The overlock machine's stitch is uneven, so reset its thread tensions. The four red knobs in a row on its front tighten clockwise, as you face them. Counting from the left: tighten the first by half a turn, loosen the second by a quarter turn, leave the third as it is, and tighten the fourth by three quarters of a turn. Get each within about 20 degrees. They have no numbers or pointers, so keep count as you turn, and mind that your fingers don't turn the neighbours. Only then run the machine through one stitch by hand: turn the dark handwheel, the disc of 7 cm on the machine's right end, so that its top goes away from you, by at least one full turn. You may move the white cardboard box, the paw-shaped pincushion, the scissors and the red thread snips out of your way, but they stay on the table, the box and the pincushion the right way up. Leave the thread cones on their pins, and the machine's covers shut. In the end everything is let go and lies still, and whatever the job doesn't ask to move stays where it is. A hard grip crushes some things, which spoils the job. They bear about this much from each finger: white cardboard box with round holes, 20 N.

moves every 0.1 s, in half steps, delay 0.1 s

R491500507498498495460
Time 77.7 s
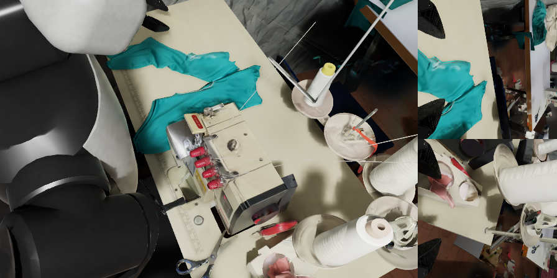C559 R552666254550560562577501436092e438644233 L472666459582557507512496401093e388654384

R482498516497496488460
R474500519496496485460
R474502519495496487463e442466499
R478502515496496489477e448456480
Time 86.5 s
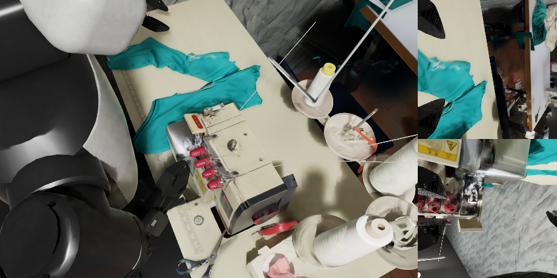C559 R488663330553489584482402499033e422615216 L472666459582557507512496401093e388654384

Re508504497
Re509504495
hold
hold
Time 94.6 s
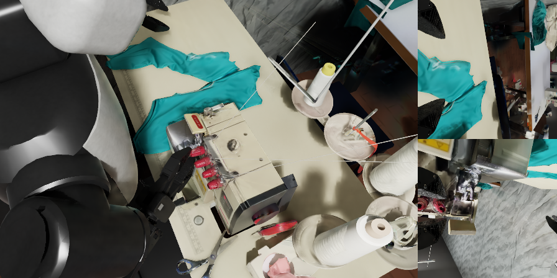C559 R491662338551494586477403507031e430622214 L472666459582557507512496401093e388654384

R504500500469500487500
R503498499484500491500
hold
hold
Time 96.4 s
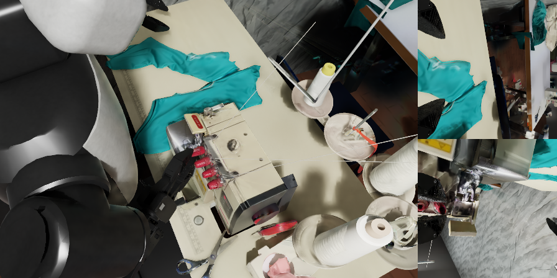C559 R492662338552489585481402498020e431624215 L472666459582557507512496401093e388654384

R499502502535500515490
R499502502535500515490
R498502504536500518490
R498502504536500518490
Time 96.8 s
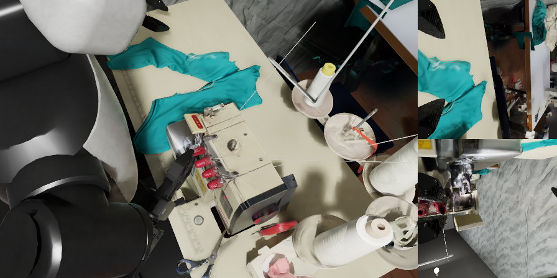C559 R492661338554475580491403475020e433629218 L472666459582557507512496401093e388654384

R498502504535500515490
R498502504535498515490
R498502504537498516490
R499502502536500518490
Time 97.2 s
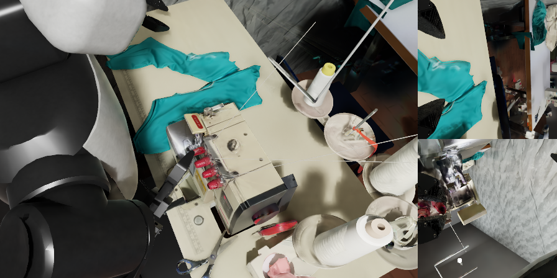C559 R492661338558459570504415448020e435636224 L472666459582557507512496401093e388654384

R499500502529500514490
R500500500522500509490
R500500500511500505490
Re512504498
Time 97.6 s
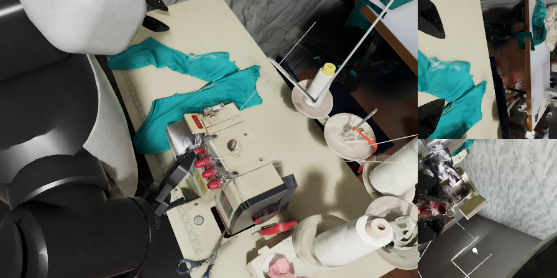C559 R492661338561453564509424435020e436640228 L472666459582557507512496401093e388654384

Re511502496
hold
R500500500500498500514
R500500500500498500513
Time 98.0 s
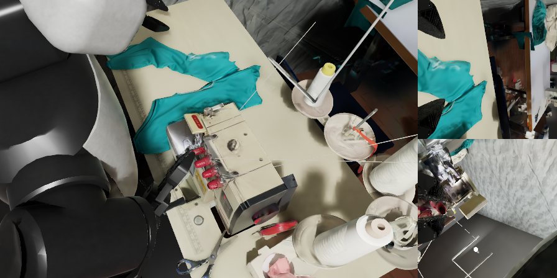C559 R492661338561453563509425435020e437640228 L472666459582557507512496401093e388654384

R500500500500500500510
hold
hold
hold
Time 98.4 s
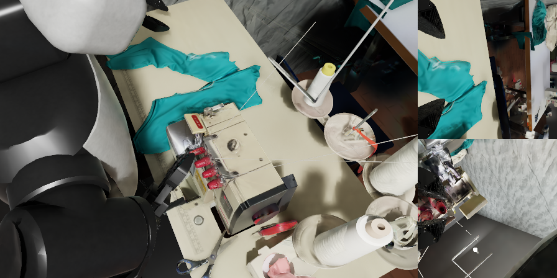C559 R492661337561453563510425435031e437640227 L472666459582557507512496401093e388654384

hold
R500498500487500494500
R499498497472500488500
R497498492467500486500
R496500494467500486500
R495500496469500487500
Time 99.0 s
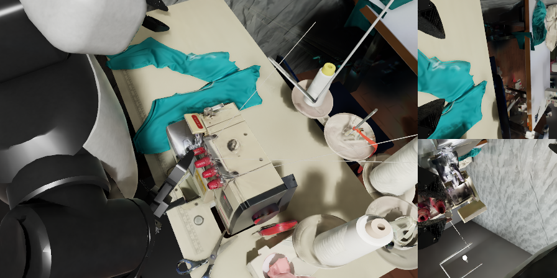C559 R492661338557462573502412453031e436635222 L472666459582557507512496401093e388654384

R497500497469500487500
R499500497470500485500
R499500497468500484500
R499500497467500486500
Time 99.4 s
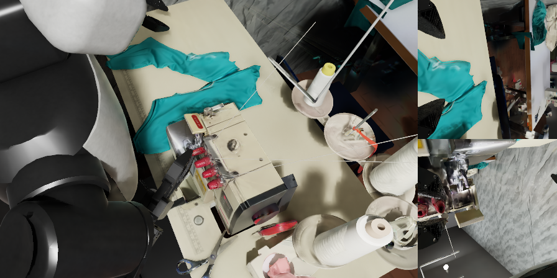C559 R491661338554472579493404472031e435630218 L472666459582557507512496401093e388654384

R497500497469500487500
R499500497469500487500
R499500497467500486500
R501500498467500486500
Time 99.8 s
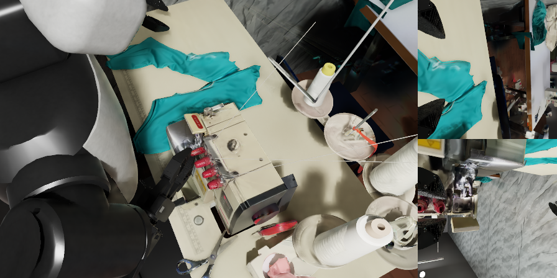C559 R491661338552489585481402498031e433624214 L472666459582557507512496401093e388654384

R501500498469500487500
R503502499470500485500
R503504499470500485500
R501502498482500492500
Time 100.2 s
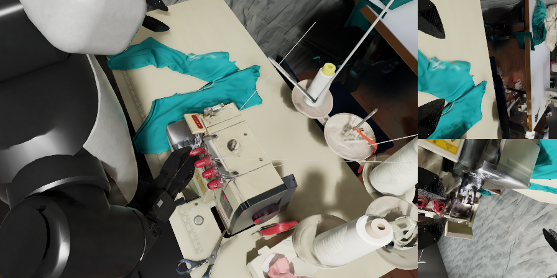C559 R492662338551501586472406518031e433620211 L472666459582557507512496401093e388654384

hold
hold
hold
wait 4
R500500500500500500477
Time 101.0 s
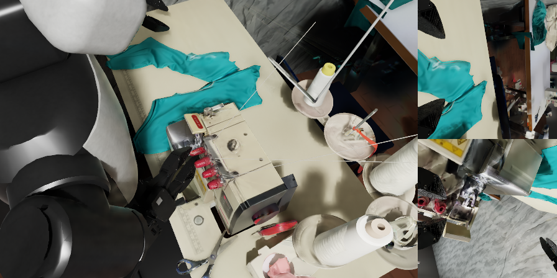C559 R492662338551505586470407523031e432619211 L472666459582557507512496401093e388654384

R500500500500500500477
R500500500500500500483
R500498500500500500491
R500498500500500500491
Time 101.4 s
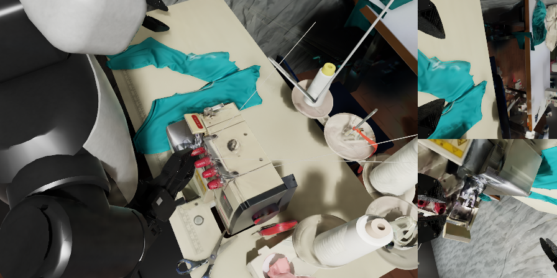C559 R492662338551505586471407523019e432619211 L472666459582557507512496401093e388654384

R500498500500500500491
R500500500509500504490
R500502500517500507490
R500504500527500509490
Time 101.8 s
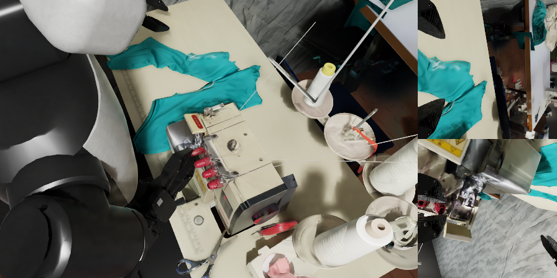C559 R492662338551502586472406519019e433620211 L472666459582557507512496401093e388654384

R500504500533500514490
R500504500537500516490
R500502500536500518490
R499504502534500517490
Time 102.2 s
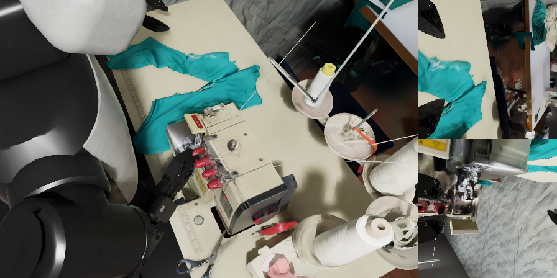C559 R492662338552486585483402495019e434625214 L472666459582557507512496401093e388654384

R499504502535500515490
R499502502535502515490
R499502502534500517490
R499502502536500518490
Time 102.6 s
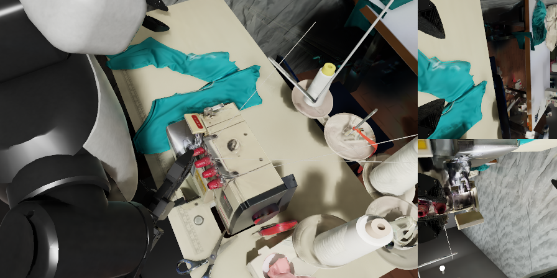C559 R492661338554471579494405469019e435631218 L472666459582557507512496401093e388654384

R499502502537500516490
R499502502537500516490
R499502502537500516490
R500500500529500514490
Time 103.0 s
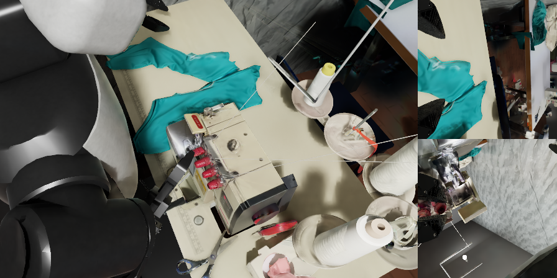C559 R492661338559456567506419442019e437638224 L472666459582557507512496401093e388654384

R501500498519500511490
R501500498511500505490
hold
hold
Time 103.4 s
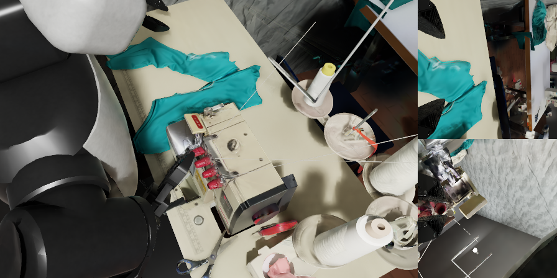C559 R492661337561453564510424435019e438640227 L472666459582557507512496401093e388654384

hold
hold
R496504494500500500514
R491508490500500500514
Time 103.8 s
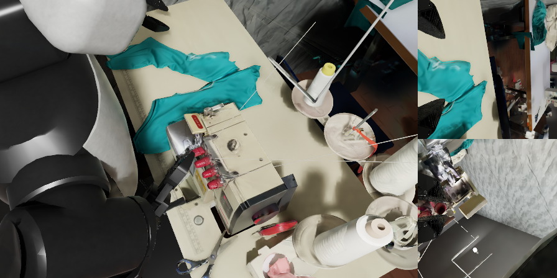C559 R492661337561453564510425435019e438640227 L472666459582557507512496401093e388654384

R488510488500500500512
R487512490499500502505
R492512488502500505500
R496510485506500507500
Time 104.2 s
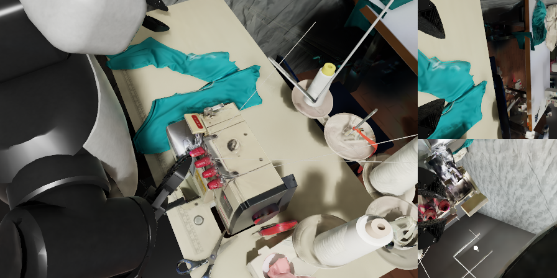C559 R490662334562452562509426434031e438640227 L472666459582557507512496401093e388654384

R502506486508500508500
R504504486508500508500
R503504493505500504500
R505504493505500504500
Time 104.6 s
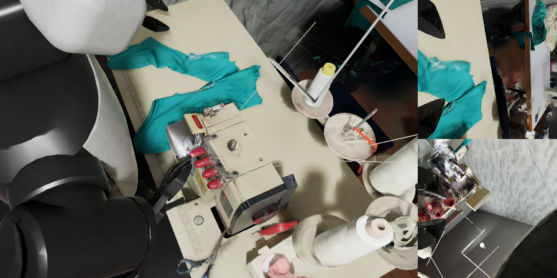C559 R490662331564452559512430430031e438640226 L472666459582557507512496401093e388654384

R506504492508500508500
R506504492506500507500
R505502493505500504500
R507500494505500504500
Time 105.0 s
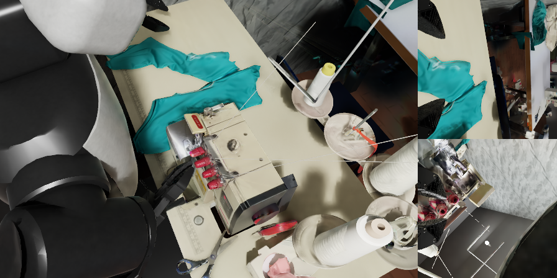C559 R492662329567451556514434426031e438640226 L472666459582557507512496401093e388654384

R506500496505500504500
R505500498
R506500501501500503500
R507500503
